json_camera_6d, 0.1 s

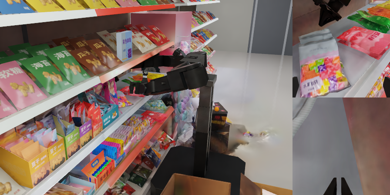R -295 -100 1949, -66 74 -16, -74 -60 30, 5. L -49 -58 1632, -40 -10 91, 91 4 41, 99. Camera 644, 0 -94 -34
{"right": {"position": [-0.295, -0.100, 1.949], "rotation": [-0.124, -0.312, -0.942, -0.742, -0.601, 0.297], "gripper": 0.005}, "left": {"position": [-0.049, -0.058, 1.632], "rotation": [0.078, -0.994, -0.073, 0.911, 0.042, 0.409], "gripper": 0.099}}

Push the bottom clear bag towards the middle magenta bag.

{"right": {"position": [-0.302, -0.093, 1.943], "rotation": [-0.142, -0.302, -0.943, -0.757, -0.580, 0.300], "gripper": 0.004}, "left": {"position": [-0.049, -0.058, 1.632], "rotation": [0.079, -0.994, -0.073, 0.911, 0.042, 0.410], "gripper": 0.100}}
